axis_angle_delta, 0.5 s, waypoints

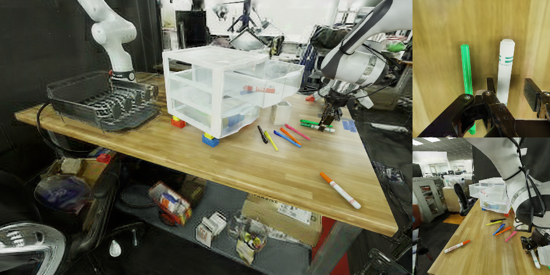R 625 -281 19, 10 9 -99, -60 80 1, 36. Camera 180 530 445, 74 -39 -54, -46 -89 1

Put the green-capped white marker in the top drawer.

position: 0.3 -0.1 -0.3; rotation: -0.59 -0.73 0.35 1.2; gripper: 0.0
